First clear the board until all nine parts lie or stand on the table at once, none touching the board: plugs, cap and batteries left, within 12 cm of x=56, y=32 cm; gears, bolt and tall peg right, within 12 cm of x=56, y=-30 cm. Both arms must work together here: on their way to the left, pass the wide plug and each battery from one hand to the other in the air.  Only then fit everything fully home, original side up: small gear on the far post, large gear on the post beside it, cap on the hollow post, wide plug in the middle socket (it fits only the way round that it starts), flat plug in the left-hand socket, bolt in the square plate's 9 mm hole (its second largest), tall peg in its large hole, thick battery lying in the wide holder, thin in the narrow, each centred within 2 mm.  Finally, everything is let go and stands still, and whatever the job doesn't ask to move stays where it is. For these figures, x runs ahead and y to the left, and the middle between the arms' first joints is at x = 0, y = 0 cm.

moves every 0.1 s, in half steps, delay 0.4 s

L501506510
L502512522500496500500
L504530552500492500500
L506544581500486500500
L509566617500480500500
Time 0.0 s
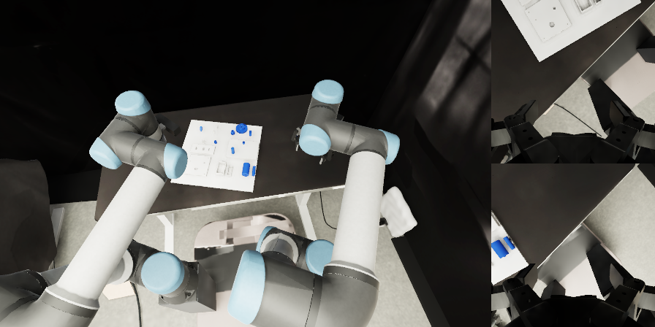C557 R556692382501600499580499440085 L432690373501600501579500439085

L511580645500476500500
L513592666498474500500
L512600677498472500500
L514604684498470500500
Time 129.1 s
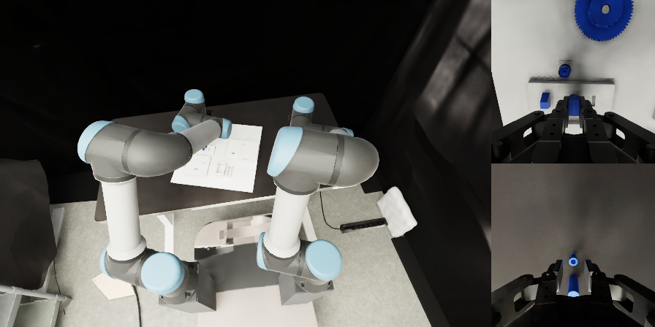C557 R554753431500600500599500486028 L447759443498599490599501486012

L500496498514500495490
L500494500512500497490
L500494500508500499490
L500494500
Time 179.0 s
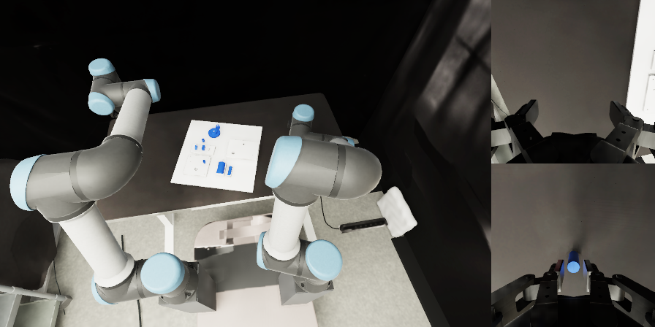C557 R553755421500600500599500486025 L378716440500600499599500487084

R500514500
R500508500
R500504500
hold
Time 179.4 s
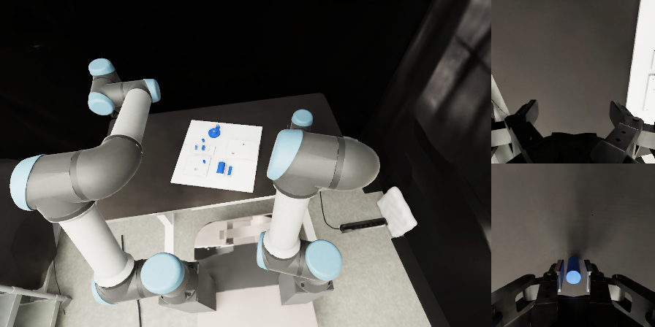C557 R553760421500600500599500486025 L378716440500600499599500487084

R500500500498500500475
R500500500498500500475
R500498500500500500475
hold
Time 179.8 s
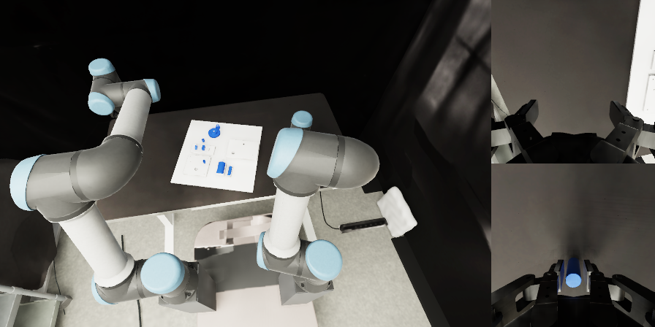C557 R553761421500600500599500486025 L378716440500600499599500487084

R500498502500500498485
R500498502500500498485
R500498502500500500485
hold
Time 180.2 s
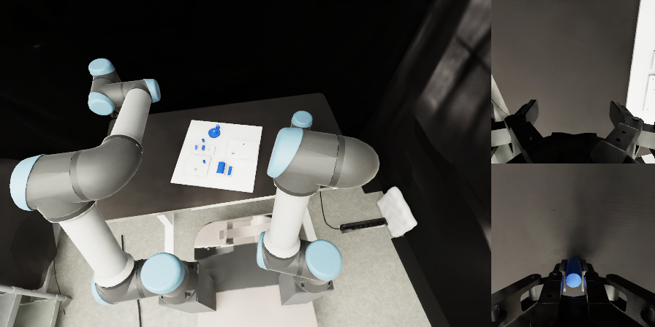C557 R553762421500600500599500486015 L378716440500600499599500487084

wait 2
R500488500
R500476500
R498444500
R494414500500498500490
R464402497500486500490
R436396495498474500490
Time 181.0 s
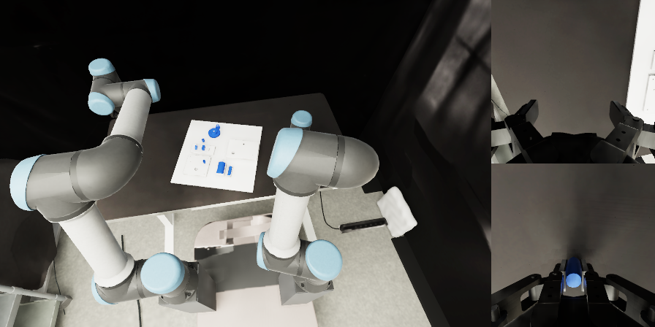C557 R553761421500600500599500486015 L378716440500600499599500487084

R390416492498456500490
R352436489496440500490
R325458486496430500490
R307472483494422502490
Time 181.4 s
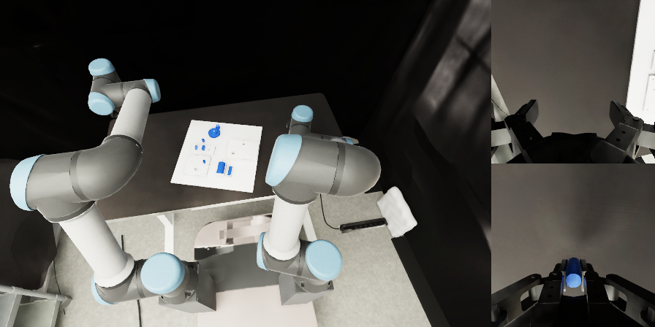C557 R551753421500600499599500488015 L378716440500600499599500487084

R297480482494418502490
R291486482492416501490
R289490482492416501490
R287492481492416501490
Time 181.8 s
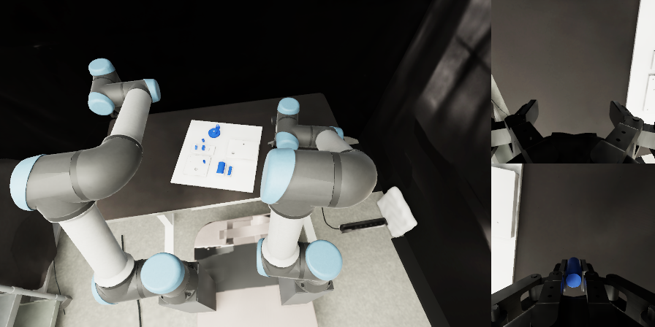C557 R533744420500600498599500514015 L378716440500600499599500487084

R287492481492416501490
R287492479494416502490
R287494479494416502490
R287494479494416502490
